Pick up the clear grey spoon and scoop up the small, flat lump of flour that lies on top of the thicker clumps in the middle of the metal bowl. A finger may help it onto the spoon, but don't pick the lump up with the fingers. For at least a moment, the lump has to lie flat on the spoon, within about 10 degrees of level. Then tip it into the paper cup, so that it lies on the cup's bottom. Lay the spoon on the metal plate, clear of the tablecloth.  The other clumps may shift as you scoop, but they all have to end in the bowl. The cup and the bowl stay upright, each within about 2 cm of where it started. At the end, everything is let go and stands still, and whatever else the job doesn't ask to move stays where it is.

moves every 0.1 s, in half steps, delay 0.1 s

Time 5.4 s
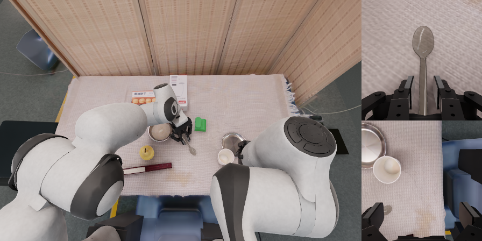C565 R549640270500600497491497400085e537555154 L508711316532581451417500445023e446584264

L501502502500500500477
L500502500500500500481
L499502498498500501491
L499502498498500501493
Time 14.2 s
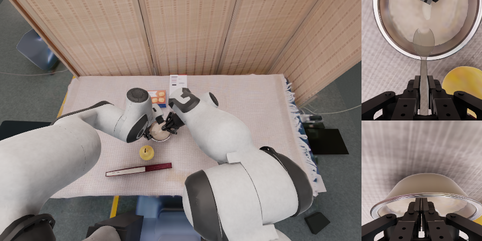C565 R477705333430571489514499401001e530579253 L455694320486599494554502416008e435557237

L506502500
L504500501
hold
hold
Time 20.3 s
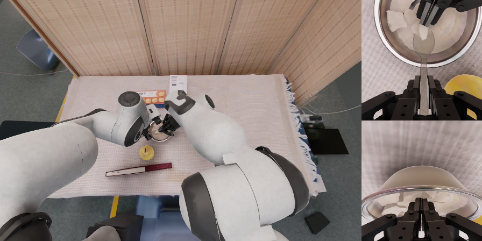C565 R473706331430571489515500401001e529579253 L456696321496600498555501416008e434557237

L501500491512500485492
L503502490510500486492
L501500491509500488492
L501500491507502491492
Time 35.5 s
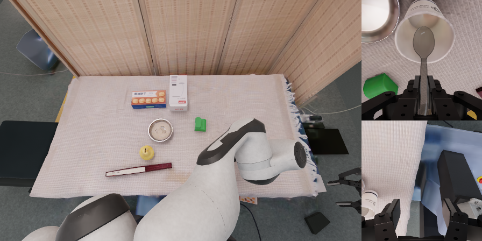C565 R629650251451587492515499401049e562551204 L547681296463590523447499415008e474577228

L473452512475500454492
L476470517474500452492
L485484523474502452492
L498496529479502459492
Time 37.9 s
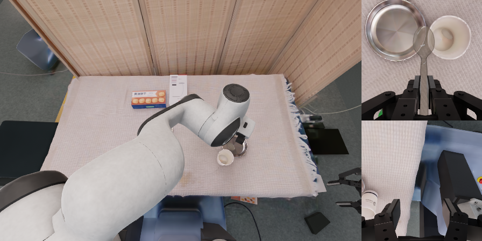C565 R629650251451587492515499401049e562551204 L547673308511599494447501415008e458567238

L497496497
L496498495
L496498495
L496498495
L496498495
L495498498
L495498498
L495498498
L495498498
L495498498
L495498498
L495498498
L494498496
L495498498
L497500497
hold
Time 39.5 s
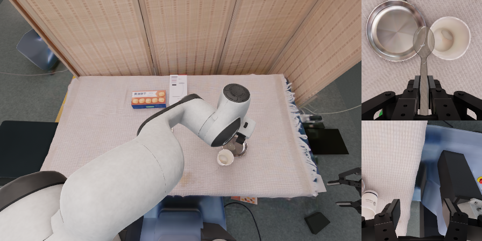C565 R629650251451587492515499401049e562551204 L547673308511599494447501415008e457567237

hold
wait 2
L508510504498498494492
L518518508495498491492
L541544519488498479492
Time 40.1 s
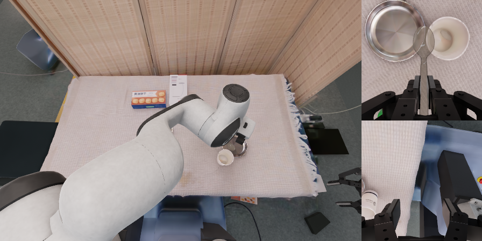C565 R629650251451587492515499401049e562551204 L547673307511599493448500415008e457567238

L563570532481500466492
L584602544478500457492
L599624555475498454492
L595628555479498461492
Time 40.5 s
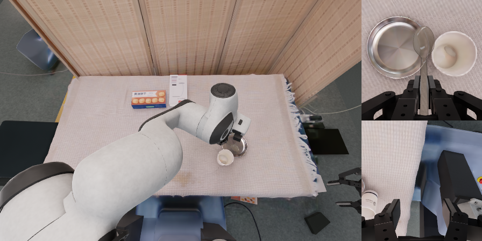C565 R629650251451587492515499401049e562551204 L553680308526595483448499415008e458572243

L589622551483498466492
L572600540491500476492
L556576531496500484492
L543550525500500489492
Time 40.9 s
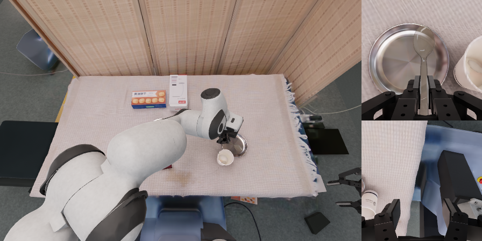C565 R629650251451587492515499401049e562551204 L560697312538589475448498414008e461584254

L536532523501498491492
L531518521504498492492
L527512520504498492492
L524510519502500493492
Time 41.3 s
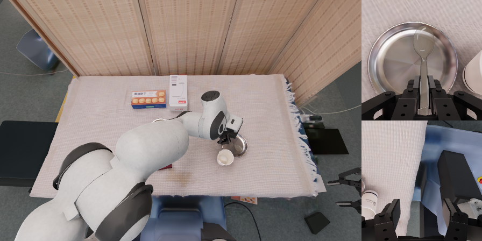C565 R629650251451587492515499401049e562551204 L562701313539588474448498415008e463589256

L521510518502500495492
L521512516
L519514517
L517514513
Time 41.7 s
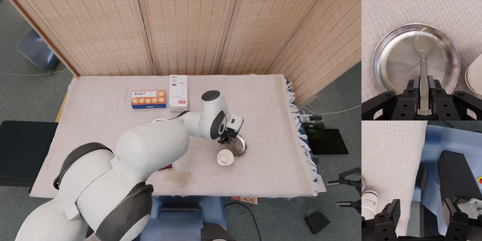C565 R629650251451587492515499401049e562551204 L563701313540588475448499415008e463589257

L512512510
L509506507
L504500505
L501496502
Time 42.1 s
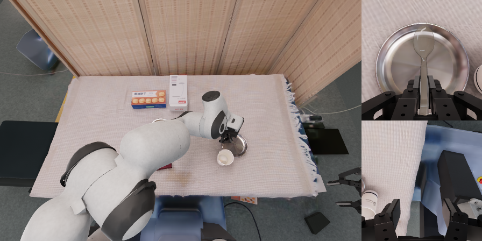C565 R629650251451587492515499401049e562551204 L565703315541588475448500414008e464592258

L497494499
L497496497
L496498495
L496498495
L494498496
L495498498
L495498498
L495498498
L495498498
L495498498
L495498498
L495498498
L495498498
L495498498
L495500498
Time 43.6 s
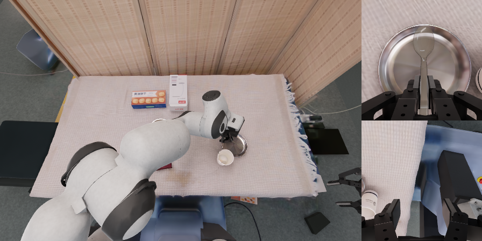C565 R629650251451587492515499401049e562551204 L565702315542587475448501414008e464592258

L496500499
hold
hold
hold
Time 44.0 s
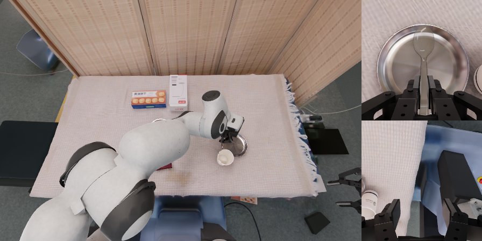C565 R629650251451587492515499401049e562551204 L565702315542588475448500414008e464592258

hold
L500508500
L501514497
L501520497
L502524499
L505526502
L506524504
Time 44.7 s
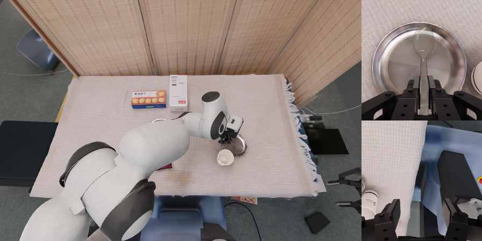C565 R629650251451587492515499401049e562551204 L564704314541588475448499415008e464592258

L508528505
L509530507
L509528507
L512526509
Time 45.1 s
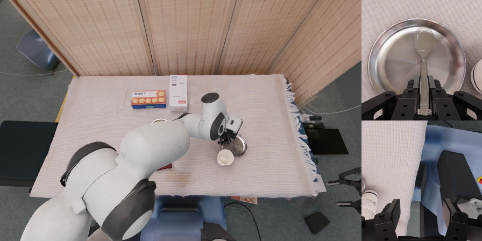C565 R629650251451587492515499401049e562551204 L563705313540588475448499415008e464592258

L512522509
L512518509
L514516508
L514514508
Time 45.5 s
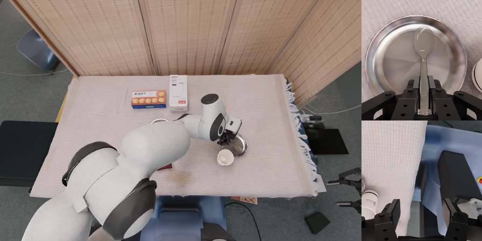C565 R629650251451587492515499401049e562551204 L563707313540588475448499415008e464593258

L514514508
L514514508
L514512508
L513508506
L513504506
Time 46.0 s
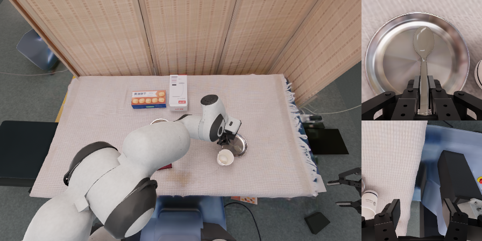C565 R629650251451587492515499401049e562551204 L563708314541588475448500415008e464594259

L510502505
L507500502
hold
hold
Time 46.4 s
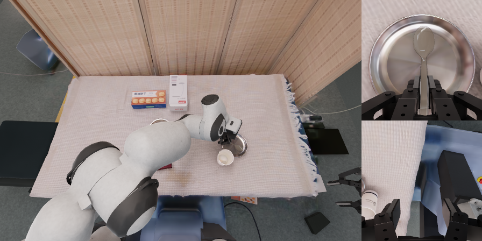C565 R629650251451587492515499401049e562551204 L565708315541588476448501415008e465595259

hold
hold
L499500498498500501524
L499500498498500501524
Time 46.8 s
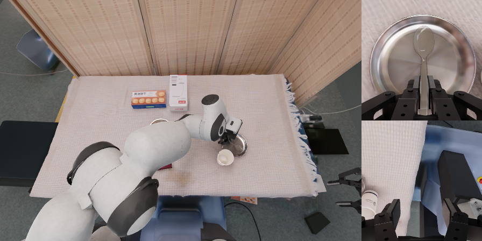C565 R629650251451587492515499401049e562551204 L565709315542588476448501415009e465595259

L499500498498500501523
L499498498500498500513
hold
L498496501
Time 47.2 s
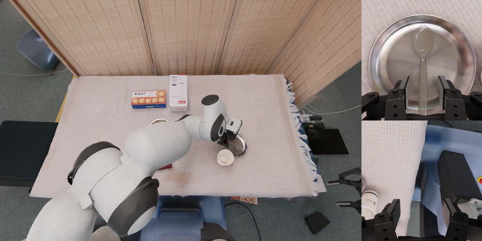C565 R629650251451587492515499401049e562551204 L565709314541588475448501415033e465595259

L498496501
L498496501
L498496501
L498496501
L498496501
L497496499
L497484499498500501505
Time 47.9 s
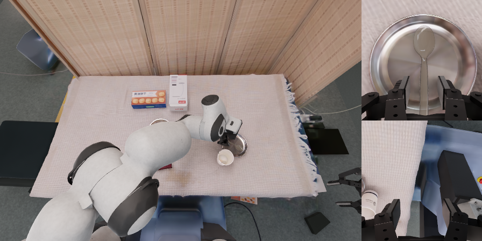C565 R629650251451587492515499401049e562551204 L565709315542588476448501414033e465595259

L497470497498500501505
L497438497498500501517
L496410495498502501514
L493380492498502501526
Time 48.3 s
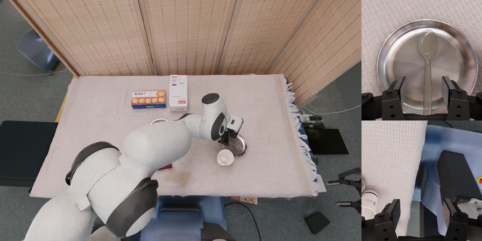C565 R629650251451587492515499401049e562551204 L566705316543587477449502414046e464593258

L488362490497502503517
L480378486497502503524
L474402486498504505515
L471448485498504507506
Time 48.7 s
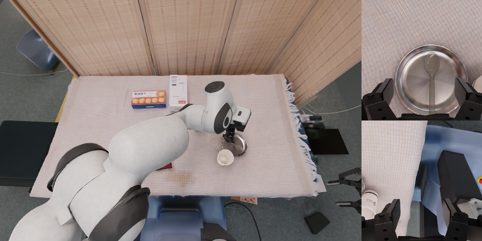C565 R629650251451587492515499401049e562551204 L569685316545586477450503414072e462586255

L471484485496504508500
L474506486496504508500
L474514488496504508500
L478512491498502507500
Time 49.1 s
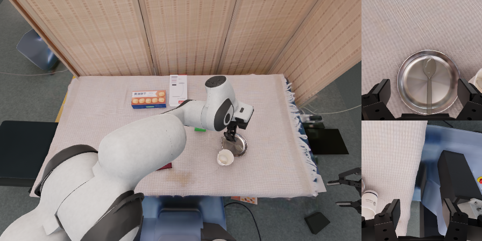C565 R629650251451587492515499401049e562551204 L568680315545586477450503414075e460582253

L478510493498502507500
L483506495
L488500496
L493496498
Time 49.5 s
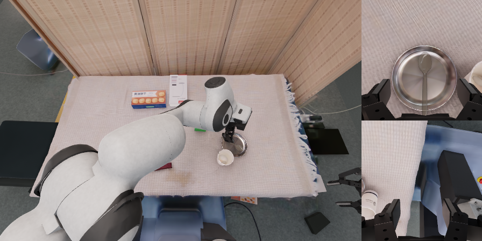C565 R629650251451587492515499401049e562551204 L566682315542587475449501414075e460582253

L497496497
L499496498
hold
hold
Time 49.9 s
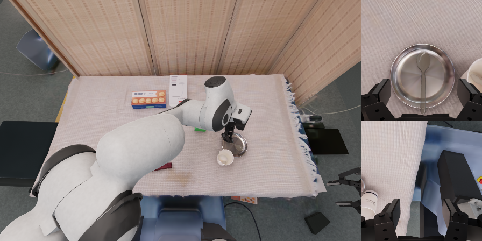C565 R629650251451587492515499401049e562551204 L565681315542588475449500414075e460581253

hold
hold
hold
hold
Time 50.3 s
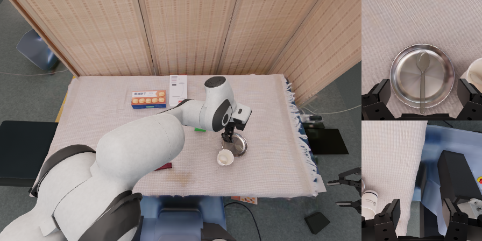C565 R629650251451587492515499401049e562551204 L565681314541588475449500414075e459581253

hold
hold
hold
hold
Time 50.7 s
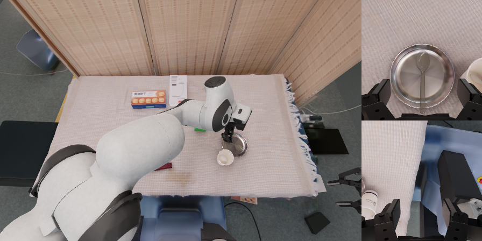C565 R629650251451587492515499401049e562551204 L565681314541588475449500414075e459581253

hold
hold
hold
hold
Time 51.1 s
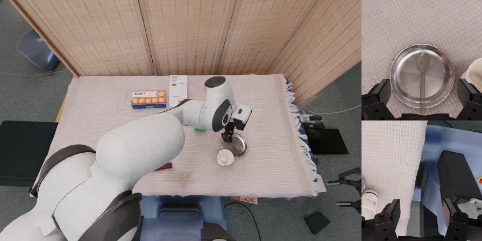C565 R629650251451587492515499401049e562551204 L565681314541588475449500414075e459581253

done
